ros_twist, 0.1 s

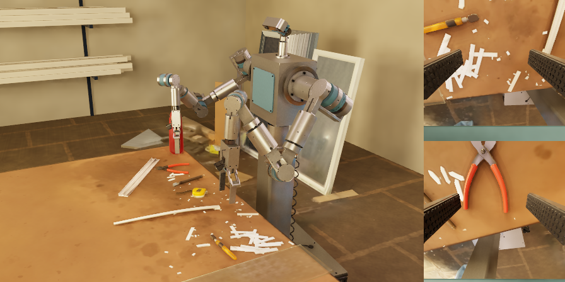R 430 -236 82, 2 13 -99, -30 -95 -13, 93. L 421 393 134, 4 -3 -100, -1 -100 3, 92. Camera 947 1676 859, -32 -88 -34, -94 34 0

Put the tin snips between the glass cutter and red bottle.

right_twist: {linear: {x: 0.133, y: 0.004, z: -0.120}, angular: {x: -0.29, y: 0.11, z: -0.11}}
right_gripper: {position: 0.093}
left_twist: {linear: {x: 0.000, y: 0.000, z: 0.000}, angular: {x: 0.00, y: 0.00, z: 0.00}}
left_gripper: {position: 0.092}
